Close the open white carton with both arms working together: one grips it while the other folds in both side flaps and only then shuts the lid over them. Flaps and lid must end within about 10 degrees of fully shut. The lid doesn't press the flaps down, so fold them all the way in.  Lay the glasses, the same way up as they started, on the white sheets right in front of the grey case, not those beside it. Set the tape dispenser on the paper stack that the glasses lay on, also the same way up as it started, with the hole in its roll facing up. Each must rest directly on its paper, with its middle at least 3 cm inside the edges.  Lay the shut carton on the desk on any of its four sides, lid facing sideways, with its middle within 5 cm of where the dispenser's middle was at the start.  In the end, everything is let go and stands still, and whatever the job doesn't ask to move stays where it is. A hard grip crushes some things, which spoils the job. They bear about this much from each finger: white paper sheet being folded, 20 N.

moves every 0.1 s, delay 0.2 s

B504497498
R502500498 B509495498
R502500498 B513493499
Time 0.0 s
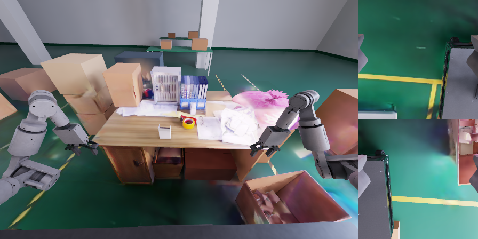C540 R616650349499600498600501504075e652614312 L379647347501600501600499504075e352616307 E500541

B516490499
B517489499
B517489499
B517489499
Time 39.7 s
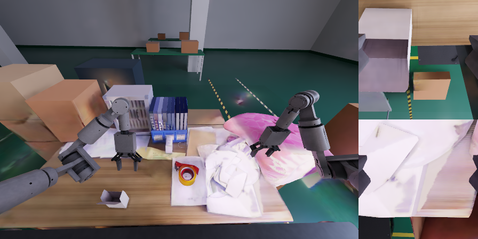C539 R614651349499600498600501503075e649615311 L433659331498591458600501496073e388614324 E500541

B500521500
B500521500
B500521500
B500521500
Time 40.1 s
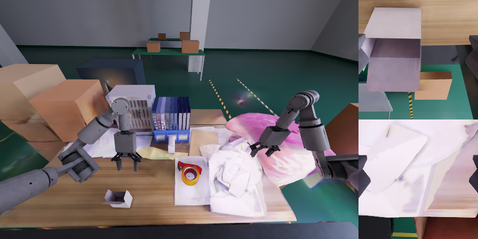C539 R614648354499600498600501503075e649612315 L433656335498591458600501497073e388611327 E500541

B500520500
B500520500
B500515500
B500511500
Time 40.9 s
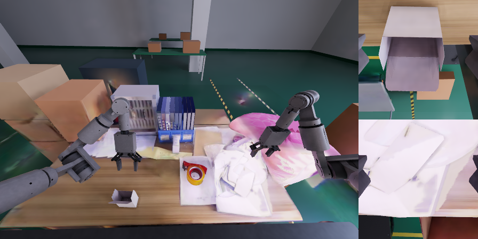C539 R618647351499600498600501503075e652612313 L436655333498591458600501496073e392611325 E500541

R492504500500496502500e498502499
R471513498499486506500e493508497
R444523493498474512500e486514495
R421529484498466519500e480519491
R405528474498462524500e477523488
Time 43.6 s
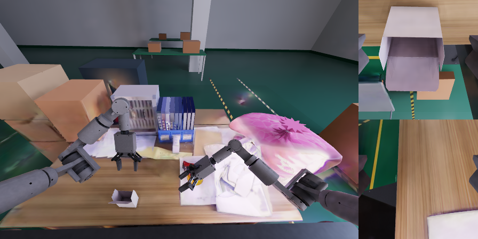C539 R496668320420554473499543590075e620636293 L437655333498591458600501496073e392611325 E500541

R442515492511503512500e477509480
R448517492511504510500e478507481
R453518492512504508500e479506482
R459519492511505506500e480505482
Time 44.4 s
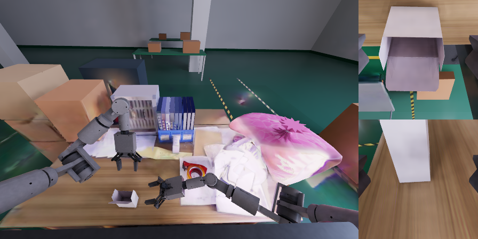C539 R457682314407537498501509600075e604641278 L437655333498591458600501496073e392611325 E500541

R489510496505502500500e492501492
R494506497503501500500e495500496
R498502499e498500498
hold
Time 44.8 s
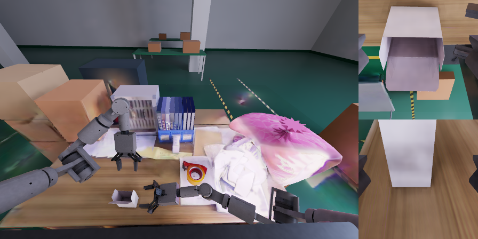C539 R452687313407537504505500600075e600642275 L437655333498591458600501496073e392611325 E500541

hold
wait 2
R492502498e492499502
R475508496e476496505
R464513495e464494506
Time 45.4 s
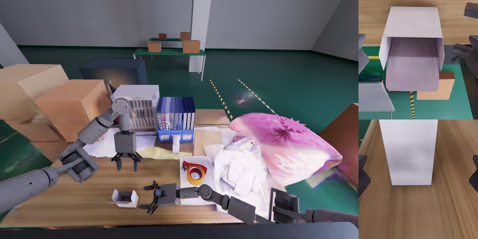C539 R451687312407537505505500600075e597641275 L437655333498591458600501496073e392611325 E500541

R469510496e469494505
R486504498e486497502
R497500500
hold
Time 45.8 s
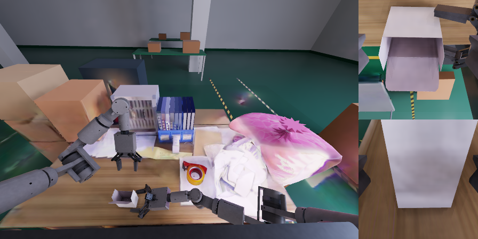C539 R440692309407537504505501600075e589640275 L437655333498591458600501496073e392611325 E500541

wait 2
R500500500500500500495
R500500500500500500495
R500500501500500500495
R500500500500500500495
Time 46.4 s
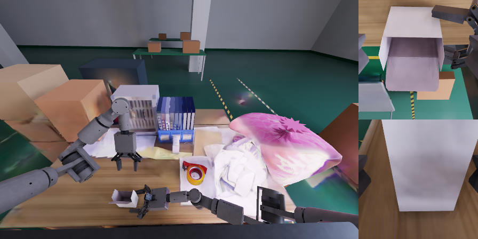C539 R440692309407537504505501600071e588640275 L437655333498591458600501496073e392611325 E500541

R500500500500500500495
R500500500500500500495
R500500500500500500495
R500500500500500500495
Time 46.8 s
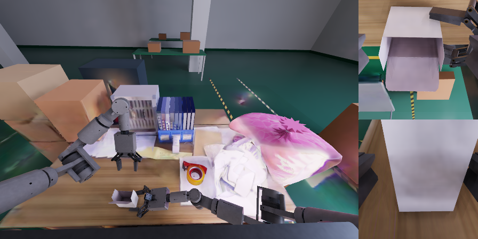C539 R440692309407537504505501600065e588640275 L437655333498591458600501496073e392611325 E500541

R500500500500500500495
R500500500500500500495
R500500500500500500495
R500500500500500500495
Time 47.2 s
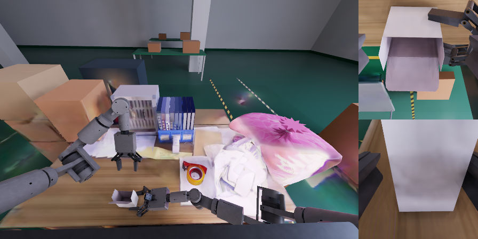C539 R440692309407537504505501600058e588640275 L437655333498591458600501496073e392611325 E500541

R500500500500500500495
R500500500500500500495
R500500500500500500495
R500500500500500500495
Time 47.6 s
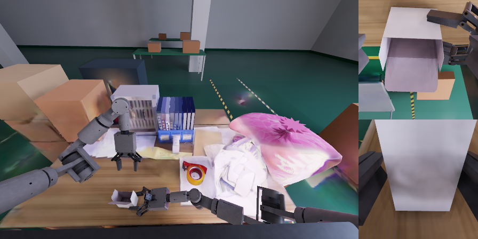C539 R440692309407537504505501600050e588640275 L437655333498591458600501496073e392611325 E500541

R500500500500500500495
hold
hold
R500500500500500500508
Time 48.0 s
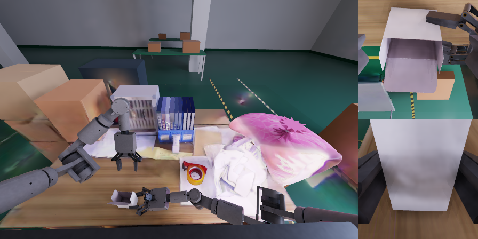C539 R440692309407537504505501600048e588640275 L437655333498591458600501496073e392611325 E500541

hold
hold
hold
L503502495500500500460
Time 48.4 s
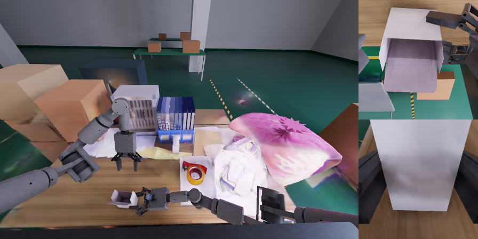C539 R440692309407537504505501600048e588640275 L437655333498591458600501496073e392611325 E500541

L506504490500500500460
L505503491500501499460
L505503491500501499460e491498502
L506504489500500500475e490497503
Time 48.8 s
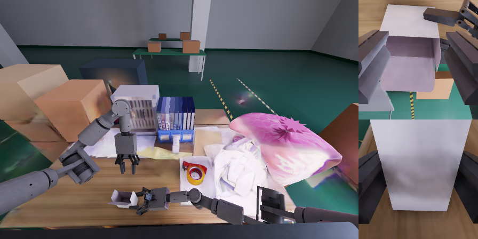C539 R440692309407537504505501600048e588640275 L438656331498591458600500496034e392612324 E500541

L503503492500501500491
L504502492
L506503489
L505503491
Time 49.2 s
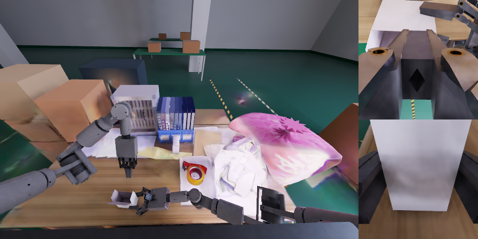C539 R440692309407537504505501600048e588640275 L440657327498591458600500495000e390612324 E500541

L505503491e495498502
L506504489e494497502
L503503492
L504503492
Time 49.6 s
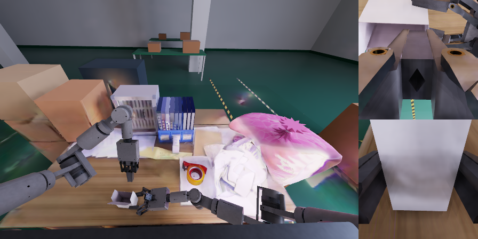C539 R440692309407537504505501600048e588640275 L442658323498591458600500495000e390613323 E500541

L506503489500501500500
L505503491
L505503491
L506503489e500500499
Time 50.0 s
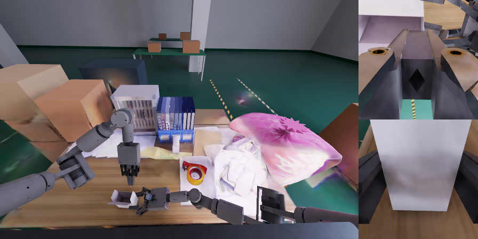C539 R440692309407537504505501600048e588640275 L444660318497590458600500494000e390613322 E500541

L505503491e499499501
L504503492
L506504490500501500500
L505503491
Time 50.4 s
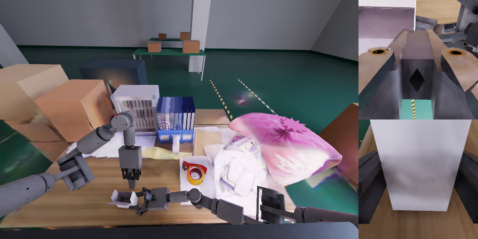C539 R440692309407537504505501600048e588640275 L446661315497591458600500494000e391614321 E500541

L505503491
L506504490
L504504492
L503507495
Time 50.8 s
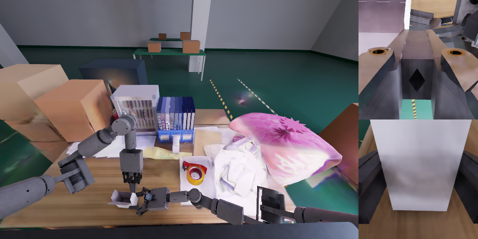C539 R440692309407537504505501600048e588640275 L449662311497591458600500493000e392616320 E500541

L502511495
L501513497
L500514499
L499509500
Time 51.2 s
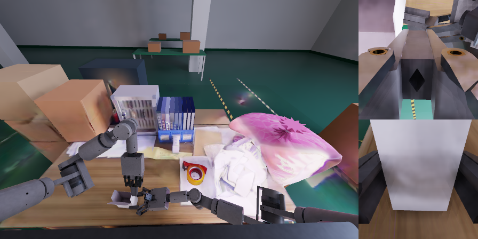C539 R440692309407537504505501600048e588640275 L450666309497591458600500493000e392618318 E500541

L495505500
L491504501
L492504501
L493502500
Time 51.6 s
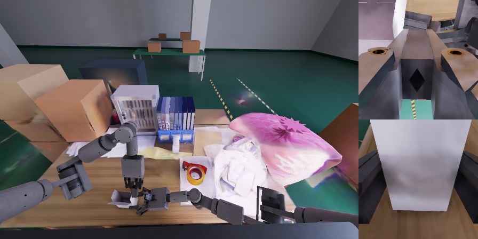C539 R440692309407537504505501600048e588640275 L448669309497591458600500493000e390619316 E500541

L492501500
L492501501
L493501501
L496501500
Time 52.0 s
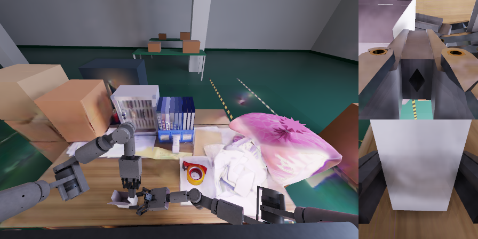C539 R440692309407537504505501600048e588640275 L445670309497591458600500493000e387619316 E500541

L496502500
L496502501
L496502501
L496502500
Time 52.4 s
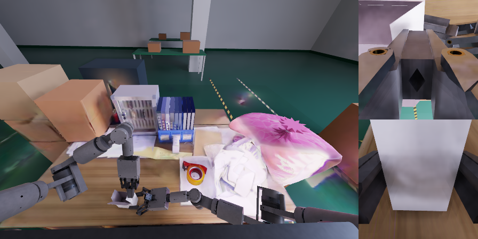C539 R440692309407537504505501600048e588640275 L443671309497591458600500493000e385620315 E500541

L496503500
L497502500
L498501500
L498502500
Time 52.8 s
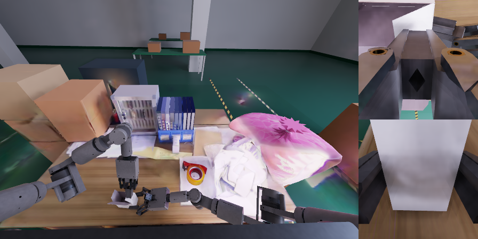C539 R440692309407537504505501600048e588640275 L442672309497590458600500493000e384620315 E500541

L499502500
L499502500
L499502501
L498502501
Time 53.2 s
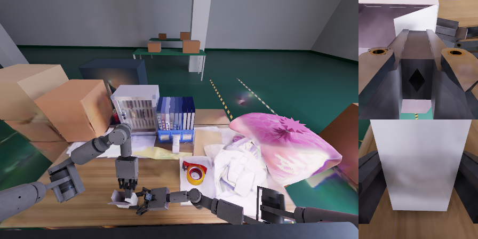C539 R440692309407537504505501600048e588640275 L441672309497590458600500493000e383620314 E500541

L498502500
L498502500
L499502500
L499502500
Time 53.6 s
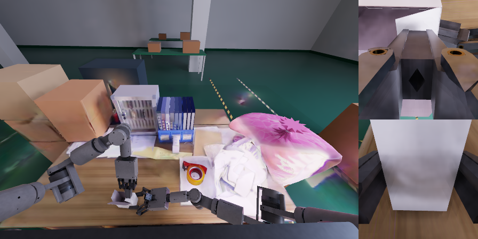C539 R440692309407537504505501600048e588640275 L440673309497591458600500493000e383620314 E500541

L499502500
L498502500
L498502500
hold
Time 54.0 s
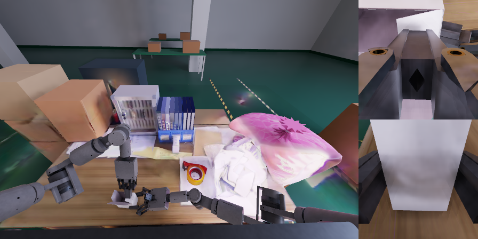C539 R440692309407537504505501600048e588640275 L440674309497591458600500493000e382620314 E500541

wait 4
L500501500
L500502500
hold
L500501500
L500502500
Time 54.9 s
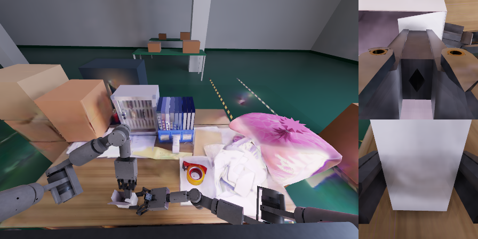C539 R440692309407537504505501600048e588640275 L440674310497591458600500493000e381621313 E500541

hold
L500501500
L500501500
L500502500
L500502500
L500502500
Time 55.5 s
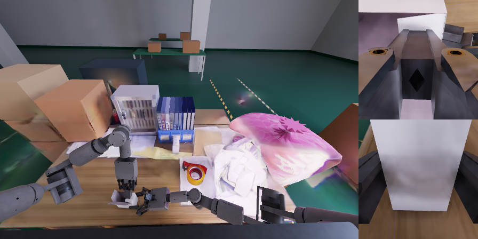C539 R440692309407537504505501600048e588640275 L440675310497591458600500493000e381621313 E500541

hold
L500500500
hold
L500499500
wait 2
L486483501
L472466503
L476475504
L485489502
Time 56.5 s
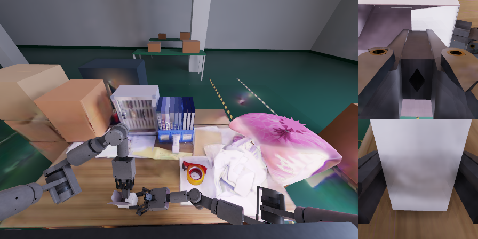C539 R440692309407537504505501600048e588640275 L434669310497590457600500493000e378620314 E500541

L487493501
L487493501
L488493501
L488496501
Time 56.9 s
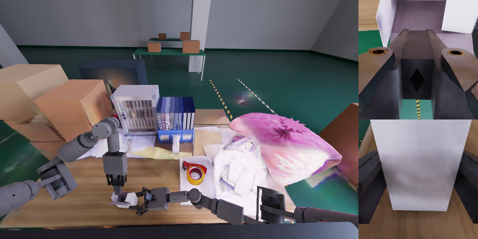C539 R440692309407537504505501600048e588640275 L428664311497591458600500493000e373618315 E500541

L486499502e484494501
L485500501e482493501
L486499501
L487502501
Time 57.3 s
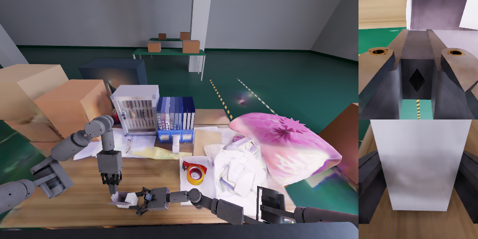C539 R440692309407537504505501600048e588640275 L422663311497591458600500494000e368616315 E500541

L487504501
L489504501
L495508501
L499513500
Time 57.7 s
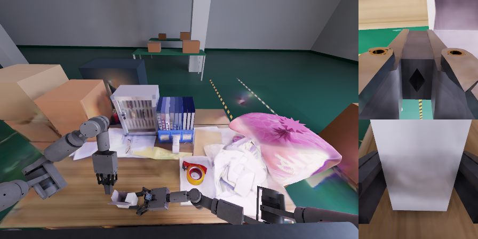C539 R440692309407537504505501600048e588640275 L417664311497590457600500493000e363616313 E500541

L500512500
L504508499
L508505499
L509504499
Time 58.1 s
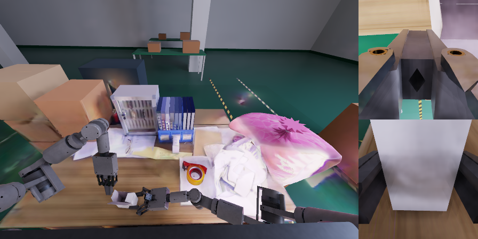C539 R440692309407537504505501600048e588640275 L417668311497591458600500493000e362617312 E500541

L508503499
L508502499
L508501500
L508500500
